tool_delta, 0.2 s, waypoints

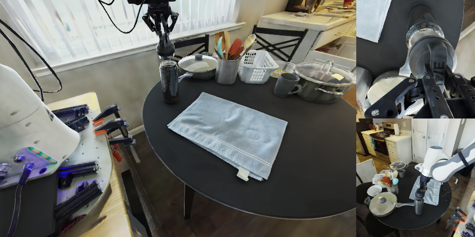R -63 163 636, 5 98 21, -97 0 22, 20. Camera 478, -3 69 72, 100 4 0

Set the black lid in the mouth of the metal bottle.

R498499502500500500480
